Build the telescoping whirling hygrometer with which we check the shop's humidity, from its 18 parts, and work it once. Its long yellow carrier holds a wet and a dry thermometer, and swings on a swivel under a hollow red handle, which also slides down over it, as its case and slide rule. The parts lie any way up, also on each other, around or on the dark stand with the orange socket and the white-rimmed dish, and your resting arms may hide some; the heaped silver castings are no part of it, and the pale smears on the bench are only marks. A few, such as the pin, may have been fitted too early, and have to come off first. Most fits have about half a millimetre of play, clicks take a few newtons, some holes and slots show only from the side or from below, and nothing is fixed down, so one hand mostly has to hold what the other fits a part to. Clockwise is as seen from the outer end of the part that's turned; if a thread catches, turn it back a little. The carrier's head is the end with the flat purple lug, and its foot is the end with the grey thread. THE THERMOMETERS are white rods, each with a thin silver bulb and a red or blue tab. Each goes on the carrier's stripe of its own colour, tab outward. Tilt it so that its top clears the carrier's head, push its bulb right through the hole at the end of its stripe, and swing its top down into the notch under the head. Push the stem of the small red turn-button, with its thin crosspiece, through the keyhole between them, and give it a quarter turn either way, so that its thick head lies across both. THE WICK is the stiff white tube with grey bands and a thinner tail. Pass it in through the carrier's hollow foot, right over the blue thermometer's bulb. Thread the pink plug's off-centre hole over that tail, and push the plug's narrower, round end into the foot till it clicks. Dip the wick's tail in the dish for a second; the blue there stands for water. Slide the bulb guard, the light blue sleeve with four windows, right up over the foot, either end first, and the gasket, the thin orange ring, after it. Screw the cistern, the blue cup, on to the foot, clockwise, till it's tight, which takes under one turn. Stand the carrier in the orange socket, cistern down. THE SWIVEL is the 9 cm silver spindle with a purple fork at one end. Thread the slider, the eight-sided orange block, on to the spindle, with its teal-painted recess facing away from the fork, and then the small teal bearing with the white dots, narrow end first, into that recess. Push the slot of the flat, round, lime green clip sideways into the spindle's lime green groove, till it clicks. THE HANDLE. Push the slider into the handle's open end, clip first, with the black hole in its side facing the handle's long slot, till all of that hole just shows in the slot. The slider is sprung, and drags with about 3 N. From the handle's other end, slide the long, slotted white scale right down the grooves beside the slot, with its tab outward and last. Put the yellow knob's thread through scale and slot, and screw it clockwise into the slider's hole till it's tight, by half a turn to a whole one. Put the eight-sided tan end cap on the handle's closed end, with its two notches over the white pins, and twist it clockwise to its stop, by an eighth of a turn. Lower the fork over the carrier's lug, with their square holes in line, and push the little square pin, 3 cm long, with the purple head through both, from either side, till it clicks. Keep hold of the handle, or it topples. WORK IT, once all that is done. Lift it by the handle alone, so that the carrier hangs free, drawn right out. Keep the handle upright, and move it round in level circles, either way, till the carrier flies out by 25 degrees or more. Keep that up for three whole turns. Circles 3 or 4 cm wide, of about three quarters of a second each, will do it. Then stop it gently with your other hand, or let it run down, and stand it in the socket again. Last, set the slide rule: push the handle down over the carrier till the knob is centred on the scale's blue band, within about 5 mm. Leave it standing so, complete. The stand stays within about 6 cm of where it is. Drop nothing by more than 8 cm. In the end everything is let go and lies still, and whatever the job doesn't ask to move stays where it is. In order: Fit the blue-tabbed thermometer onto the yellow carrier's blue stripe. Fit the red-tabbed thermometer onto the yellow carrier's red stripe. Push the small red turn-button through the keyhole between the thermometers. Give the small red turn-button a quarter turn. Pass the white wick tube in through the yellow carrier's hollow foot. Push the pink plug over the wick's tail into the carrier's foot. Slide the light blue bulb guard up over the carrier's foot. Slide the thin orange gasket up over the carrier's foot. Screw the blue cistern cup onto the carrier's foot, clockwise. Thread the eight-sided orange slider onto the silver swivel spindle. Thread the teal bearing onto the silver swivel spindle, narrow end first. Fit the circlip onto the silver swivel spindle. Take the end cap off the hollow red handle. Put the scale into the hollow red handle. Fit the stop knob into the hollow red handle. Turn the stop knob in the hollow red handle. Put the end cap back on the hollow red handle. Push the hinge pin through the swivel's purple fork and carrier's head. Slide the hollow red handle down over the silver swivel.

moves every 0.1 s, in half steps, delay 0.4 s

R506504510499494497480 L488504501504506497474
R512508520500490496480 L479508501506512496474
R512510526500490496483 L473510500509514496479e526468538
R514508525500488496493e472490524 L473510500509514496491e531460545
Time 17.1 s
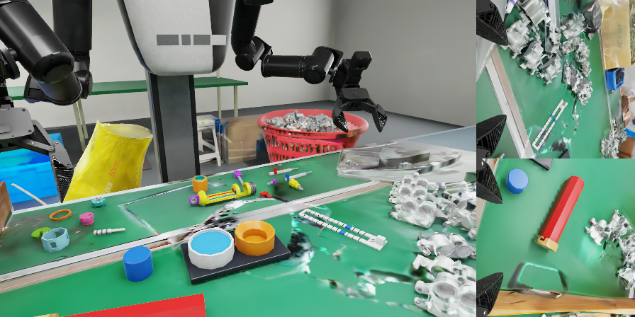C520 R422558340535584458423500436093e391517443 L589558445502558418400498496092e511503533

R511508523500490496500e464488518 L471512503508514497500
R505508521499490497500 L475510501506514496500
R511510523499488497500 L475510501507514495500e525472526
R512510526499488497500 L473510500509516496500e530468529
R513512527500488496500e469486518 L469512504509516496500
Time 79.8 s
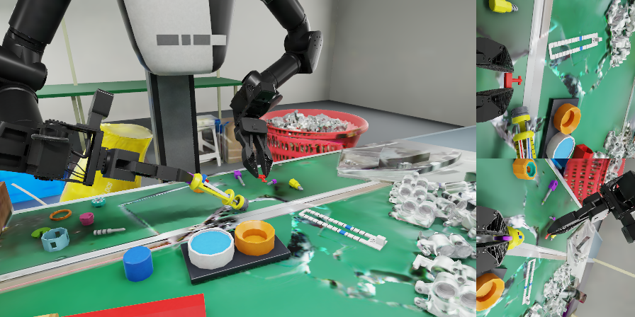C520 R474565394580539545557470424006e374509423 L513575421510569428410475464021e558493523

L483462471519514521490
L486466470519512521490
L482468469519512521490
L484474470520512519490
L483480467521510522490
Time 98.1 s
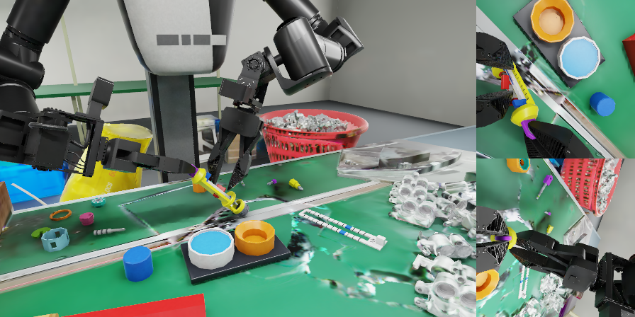C520 R476559391581539545557470424006e373508422 L489570393467592481410475535032e560498460

hold
hold
hold
L499502502495500502500
L499502502489498504500
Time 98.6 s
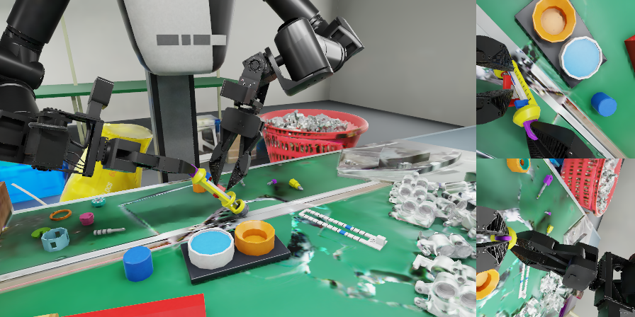C520 R476559391581539544557470424006e373508422 L489570393466592481410474535024e561499461

L500502504483496507500
L500502504478496509500
L500502509477496511500
L499502511477496511500
L501504512477496511505
L497504514477496511505
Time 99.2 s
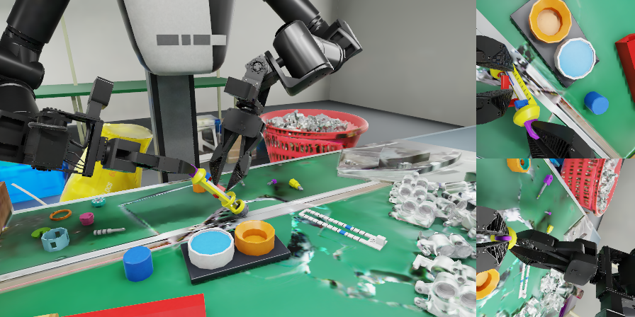C520 R476559391581539544557470424006e373508422 L489570392463588469410475536024e563499470

L496506516488498505500
L496506516
hold
hold
hold
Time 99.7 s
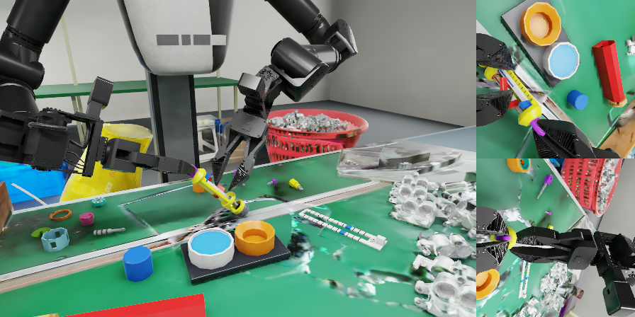C520 R476559391581539544557470424006e373508422 L490571394458576451411475538028e568498485

hold
L497504501496506498500
L495506502493514496500
L494508504493516496500
L496508503491516496500
L499508502495508497494
L501506503500502500494
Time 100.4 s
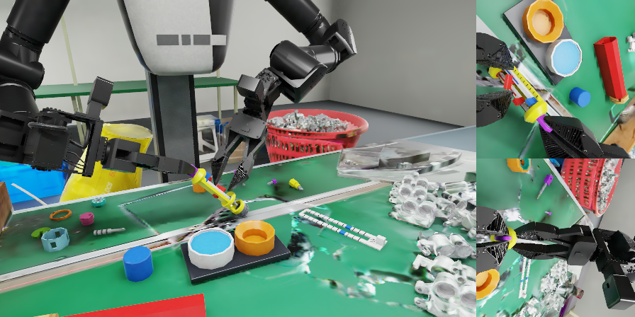C520 R476559391581539544557470424006e373508422 L489571394456576452413476543029e568497486

hold
hold
hold
hold
hold
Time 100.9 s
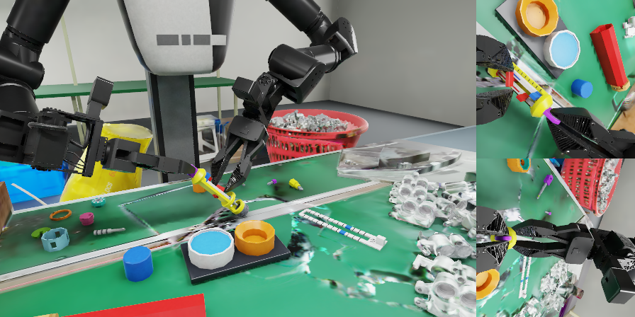C520 R476559391581539544557470424006e373508422 L488572395453574452416479550024e569496486

L500500500500500500490
L501500498500500500490
L500500500500500500492
L500500500500500500493
L500500500500500500493
L500500500492510489490
L500500500483520480490
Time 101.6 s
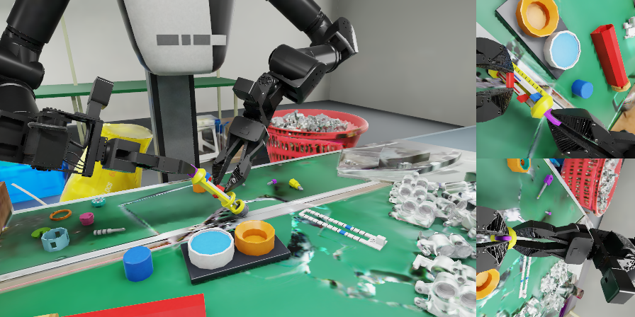C520 R476559391581539544557470424006e373508422 L488572395453574452416479550021e569496485

L500500500480522477490
L500500500480522477490
L499500502482522478490
L499500502482522478490
L501500503482524478490
L501500503482524478490
L499500502483524476490
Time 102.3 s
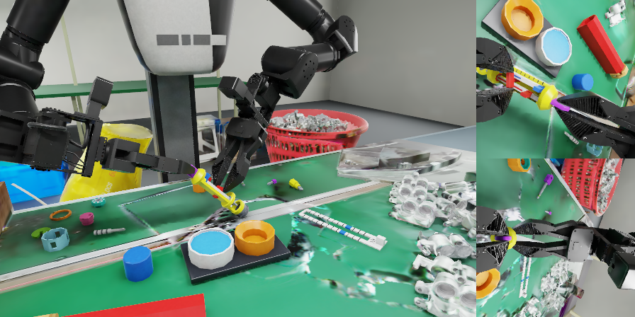C520 R476559391581539544557469423006e373508422 L488572394459575448425505566021e570495483

L498500504483524476490
L499500502488514487490
hold
hold
hold
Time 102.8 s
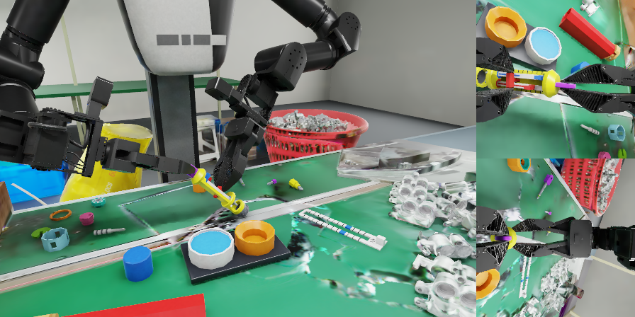C520 R476559391581539544557470423006e373508422 L488572395463574444444531577021e571493481

hold
L500500500500500500514
L500500500500500500512
L500500500500500500509
hold
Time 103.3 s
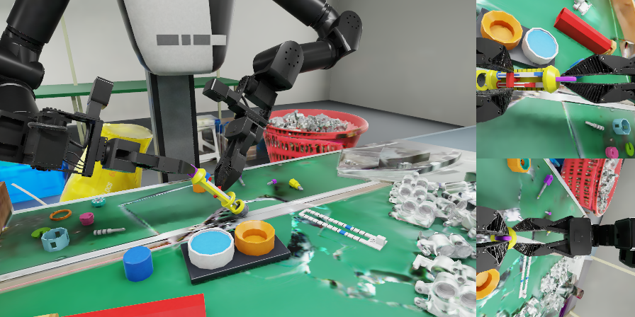C520 R476559391581539544557470424006e373508422 L488572395463573443446533578021e572493480

hold
hold
hold
L492502494504496496519
L487504487508492493519
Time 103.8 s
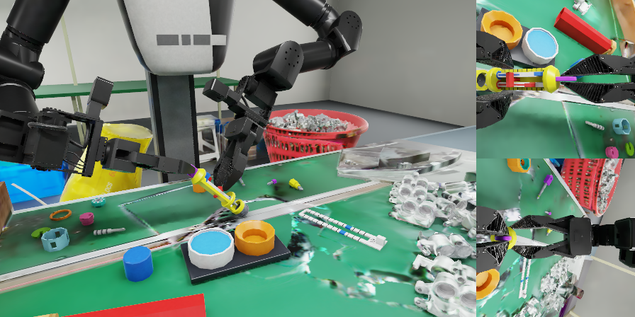C520 R476559391581539544557470424006e373508422 L488572395463573443446533578031e571493480

L479494485504496497514
L484496487501498498505
L489502490
L488502489
L494502495
L496502494501498498500
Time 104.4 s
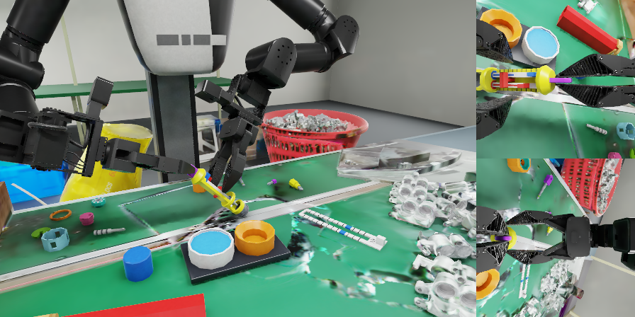C520 R476559391581539544557470424006e373508422 L486573393468577445445532577049e568496476

L493504492
L489502490501498498500
L492504494
L494500495502498501490
L498502499502498501490
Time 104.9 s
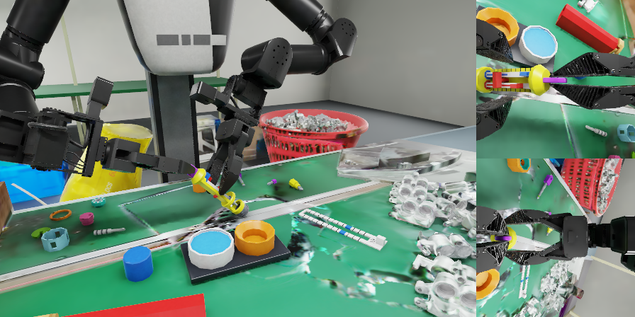C520 R476559391581539544557470424006e373508422 L484574391469577445445532577050e566498473

L499500497500500500492
hold
hold
hold
hold
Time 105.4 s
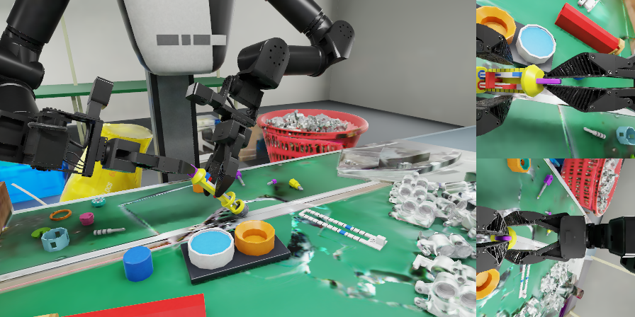C520 R476559391581539544557470424006e373508422 L483574390470578446444531577041e564499472

L500500500500500500477
L500500500500500500477
L500500500500500500483
L500500500500500500485
L500500500500500500485
L500500500500500500485
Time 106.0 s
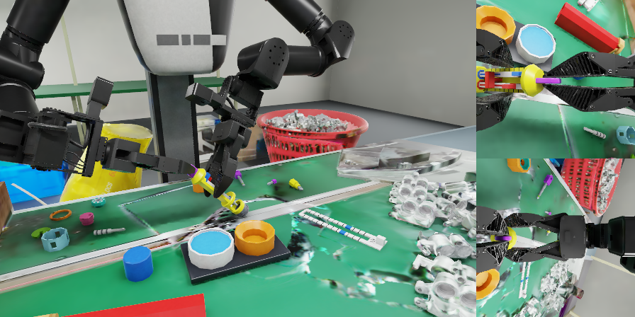C520 R476559391581539544557470424006e373508422 L483574390470578446444531577033e564499472

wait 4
R500500500500500500516
R500500500500500500516
R500500500500500500513
R500500500500500500505
hold
hold
hold
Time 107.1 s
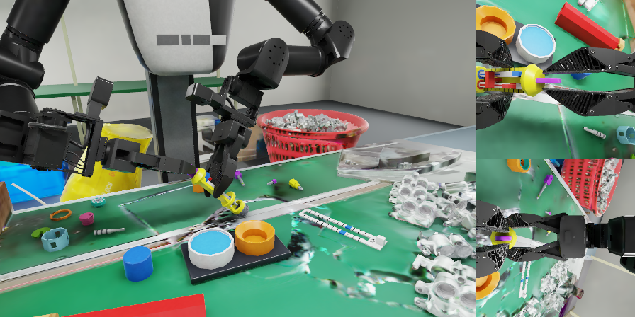C520 R476559391581539544557470424019e373508422 L483574390470578446444531577033e564499472

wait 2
R490494493
R481490488
R474488485
R482492491
R480494490496504507500
R477492488495506513500
R473490487495508515500
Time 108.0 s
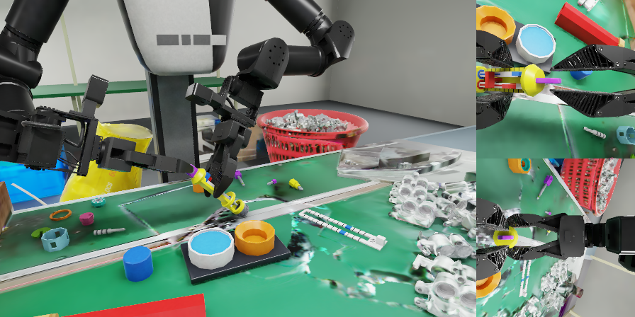C520 R473557389581539544557470423020e371506422 L483574390470578446444531577033e564499472

R483494494495508515500 L500488500502498501490
R489500499494508517500 L500476500503496504490
R493500501495508515500 L497464496
R494498499493508514500 L499466497503496504490
R496498500496504509500 L503480499
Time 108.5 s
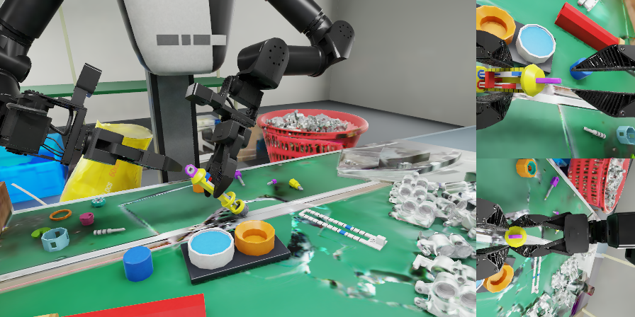C520 R468556387579549538555473421020e365503423 L484574391470579446444531577033e564499472

R493502501494508517500 L500486496508490511490
R484512496492514529500 L499490502517484520490
R482508504490512529500 L504490496519480521490
R480512504490512529500 L508494493520480519490
R487510504495508520500 L505496494513486513490
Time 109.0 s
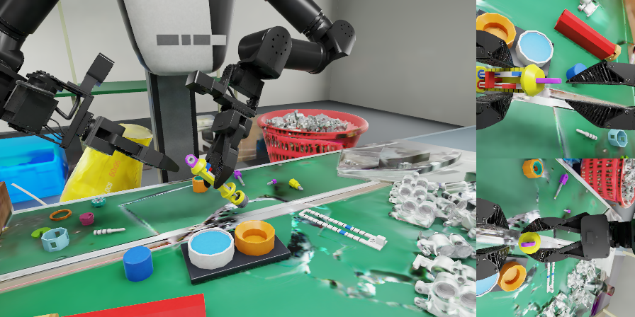C520 R467558386573562529552478417020e359499426 L483568391468580449439524576033e564500472

R489508508496506516500 L505496494510488512490
R480518504496508521500 L502498501513488513490
R481518506496508521500 L505498498513486513490
R488512505498504513500 L504498496509490509490
R488512505499502511500 L504498497510492507490
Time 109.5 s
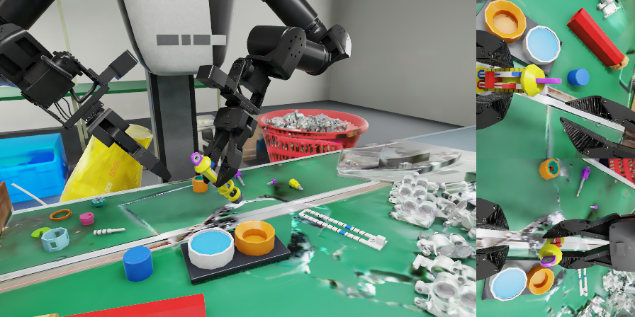C520 R462561385559579517547484413020e357497428 L484567390462581456427504568033e561502474

R480518499496506516500 L503498499511490510490
R481520502496506516500e508508502 L506498496511488510490
R484518505496506516500 L505500498511490510490
R491512504499504511500 L504498497505494507490
R493510505500502509500 L504498497506492505490
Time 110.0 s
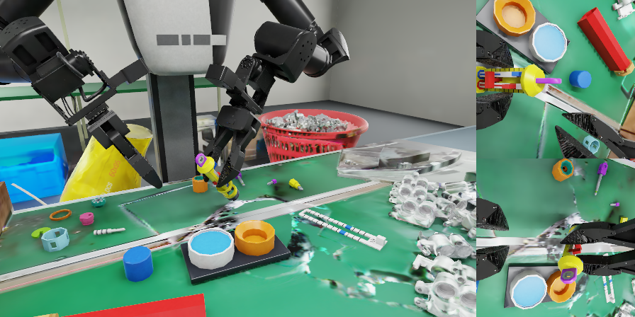C520 R457566385548587511543488410020e357497428 L484566390458582461421490561033e559504475

R483516498498506513500 L502498501511490510490e504496496
R483518503499506515500 L504498497511490510490e508494493
R482518504499506515500 L513502496510490507490
R489514504499504511500 L510500498508492506490
R487516503499504511500 L507500499508492506490
